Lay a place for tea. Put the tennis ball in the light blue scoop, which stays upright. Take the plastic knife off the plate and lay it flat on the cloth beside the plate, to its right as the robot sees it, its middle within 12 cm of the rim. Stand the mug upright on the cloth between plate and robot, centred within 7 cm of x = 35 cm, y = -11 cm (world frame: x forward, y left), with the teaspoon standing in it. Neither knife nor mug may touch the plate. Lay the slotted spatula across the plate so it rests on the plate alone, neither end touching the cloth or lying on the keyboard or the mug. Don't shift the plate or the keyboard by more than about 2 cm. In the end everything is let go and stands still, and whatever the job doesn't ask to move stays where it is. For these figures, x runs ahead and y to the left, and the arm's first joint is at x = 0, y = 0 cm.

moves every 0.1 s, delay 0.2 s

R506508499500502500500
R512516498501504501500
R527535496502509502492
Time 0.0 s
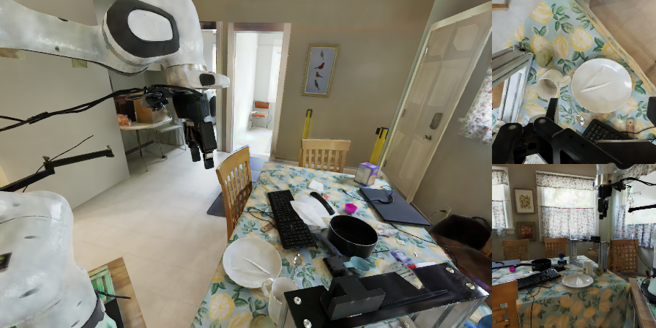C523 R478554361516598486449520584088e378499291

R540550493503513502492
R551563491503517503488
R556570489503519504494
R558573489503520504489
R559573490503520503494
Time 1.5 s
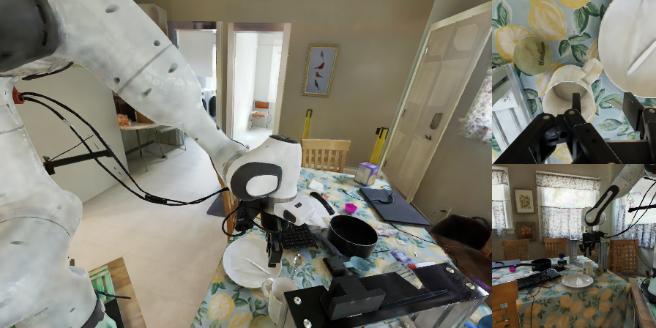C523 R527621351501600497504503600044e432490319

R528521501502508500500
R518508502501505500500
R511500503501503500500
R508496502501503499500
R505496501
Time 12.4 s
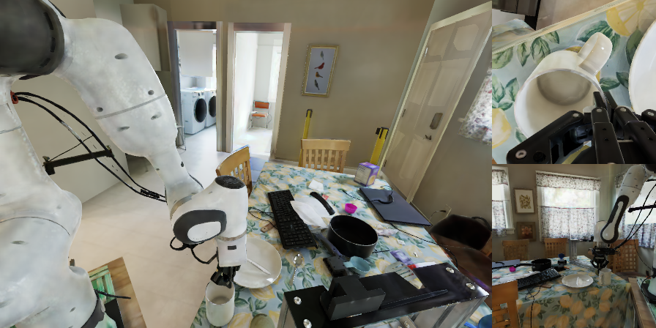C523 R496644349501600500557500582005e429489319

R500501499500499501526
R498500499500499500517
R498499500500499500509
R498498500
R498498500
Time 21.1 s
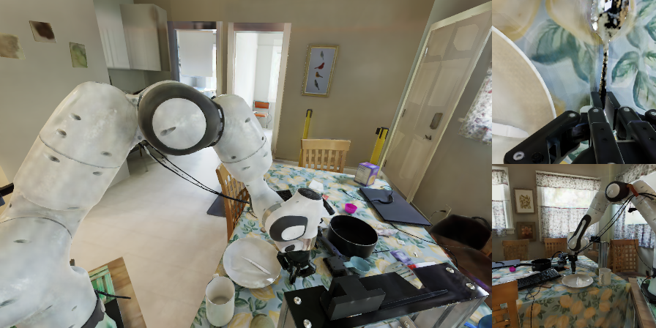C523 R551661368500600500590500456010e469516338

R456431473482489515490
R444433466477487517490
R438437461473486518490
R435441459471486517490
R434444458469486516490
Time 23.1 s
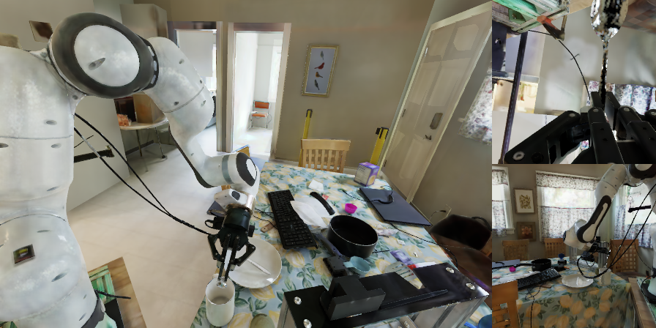C523 R493609329481539410598515486010e441497339

R499497499
hold
R500502499
R501502499
R501502500
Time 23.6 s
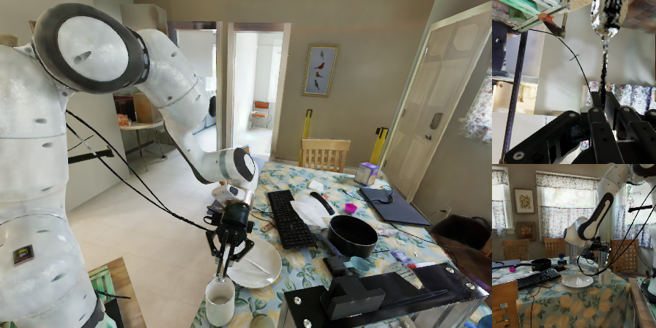C523 R492607328482540410598514487010e439495337

R501502501
R501502502
R501502502
R502502501
R502502501
R502502501
R501525502
R501547504
R500561508
R498565510
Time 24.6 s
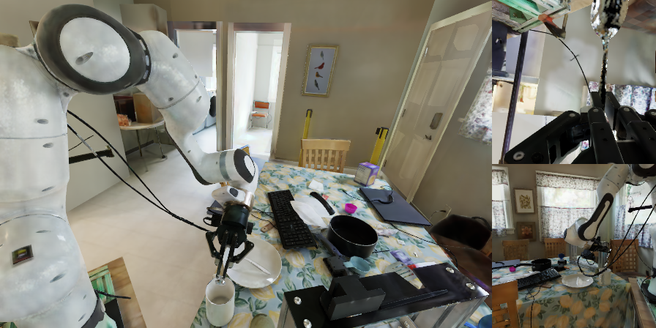C523 R492609329482540410598515487010e440496338

R497555511498502499490
R499544513499503498490
R500531514500504498490
R500522513501504497490e505515521
R500513511501503497490e500509515
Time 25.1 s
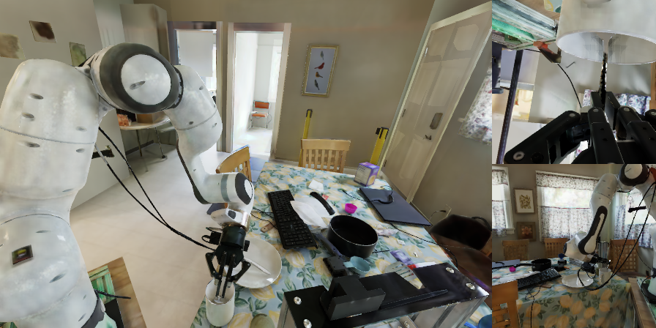C523 R491628330483538409598517489010e448504348

R500507509501503497490
R500503507501502498490
R500502506501503498490
R500502505501503498490
R500502505501503498490
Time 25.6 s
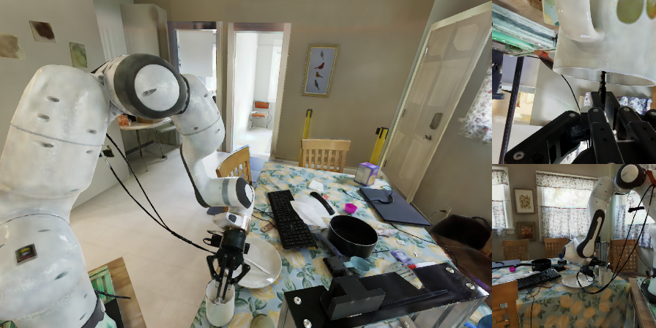C523 R491632332483539409598516488010e450507351

R500502505
R500502504
R500502502
hold
hold
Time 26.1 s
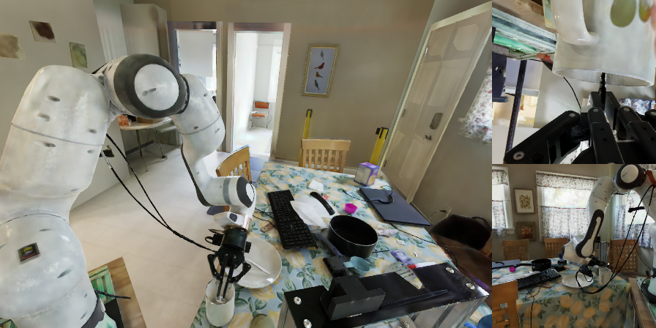C523 R491633333481540410598515486010e449507352

hold
hold
hold
hold
R499499500500500500520
R499499500500499500520
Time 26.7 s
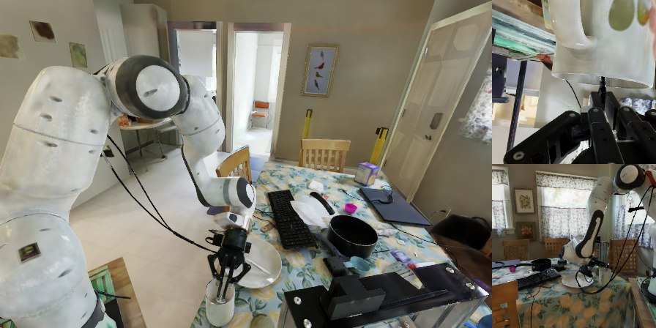C523 R491633333481540410598515486010e449508353

R499499500500500500519
R499499500500499500510
hold
hold
hold
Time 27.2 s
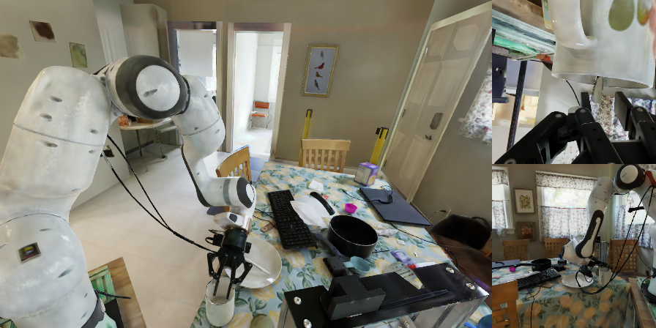C523 R491633333481540410598515486030e449508353

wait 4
R500499498
R502490506
R504482514
R511479527507494500500
R517479538513488501500
R525487546523480503500
R531497549531473505500
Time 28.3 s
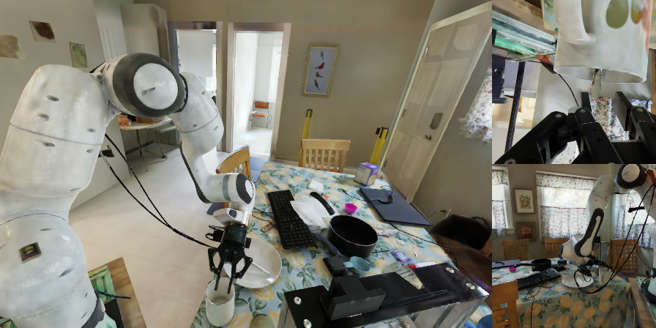C523 R492631337484542411598514489030e448506351

R532506545535470507500
R530511539537469509500
R528514534537469510500
R528516532537469512500
R528516531536470513500
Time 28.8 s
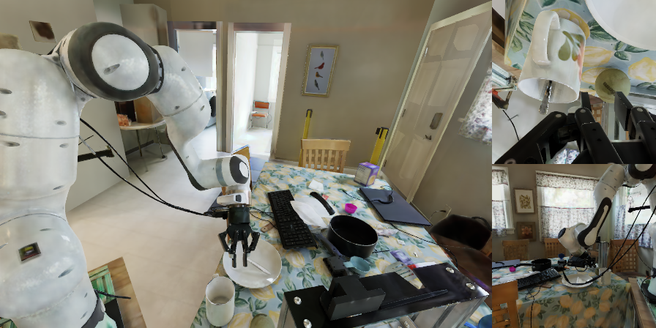C523 R505633358507574433595516528030e441498342

R528517532535471514500
R527517532534474515500
R527517532532476516500
R523515526525481513500
R519516522518484510500
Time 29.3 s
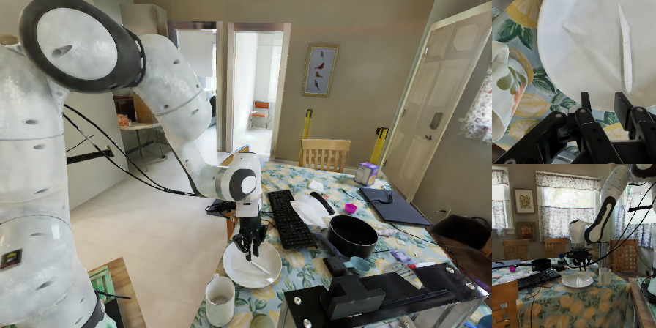C523 R515639372509597479576507565030e441495333

R515514515511490507500
R511511511506494504500
R509508508503497502500
R507507505
R507506504
